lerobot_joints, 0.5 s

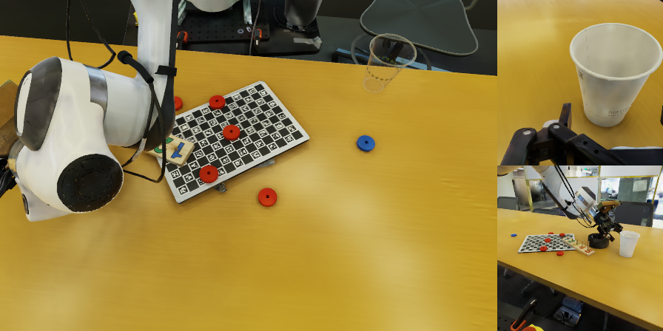R joints 1 55 -17 -71 -42 97 -55, 612 -328 70, -45 -75 -50, -86 51 0, 84. Camera 894 95 543, -44 1 -90, 1 100 1
{"j1.pos": 0.5, "j2.pos": 54.8, "j3.pos": -16.7, "j4.pos": -70.8, "j5.pos": -42.3, "j6.pos": 97.1, "j7.pos": -55.3, "grip.pos": 100}

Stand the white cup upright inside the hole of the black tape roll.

{"j1.pos": -2.2, "j2.pos": 51.2, "j3.pos": -17.2, "j4.pos": -77.1, "j5.pos": -44.9, "j6.pos": 102.3, "j7.pos": -55.3, "grip.pos": 100}
